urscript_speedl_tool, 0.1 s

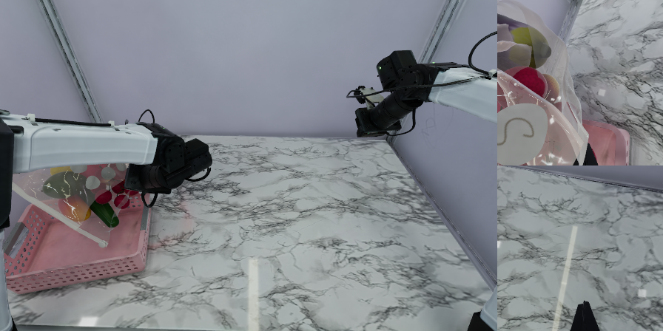R 316 370 579, -10 83 54, 98 0 17, 0. L -271 436 452, -66 56 50, 75 57 34, 3. Camera 574, 1 65 76, 100 -2 0

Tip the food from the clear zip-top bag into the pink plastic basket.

speedl(in_tool([0.000, 0.000, 0.000, 0.00, 0.00, 0.00]), a=5) # right
rq_move(255) # right
speedl(in_tool([0.000, 0.000, 0.000, 0.00, 0.00, 0.00]), a=5) # left
rq_move(255) # left
